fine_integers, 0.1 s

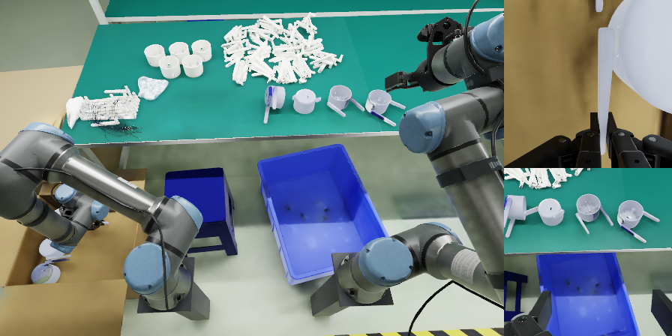R 378 -369 439, 52 0 -85, 0 -100 0, 88. L 341 726 -322, 0 0 -100, 100 4 0, 7. Camera -192 38 1005, 52 -1 -86, -3 -100 -1
37762,-36871,43861,30236,-55,8515,8752,34087,72612,-32199,21759,22649,-47,736

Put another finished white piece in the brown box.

37765,-36874,43864,30235,-55,8515,8759,34201,72645,-33722,21765,22661,-12,3
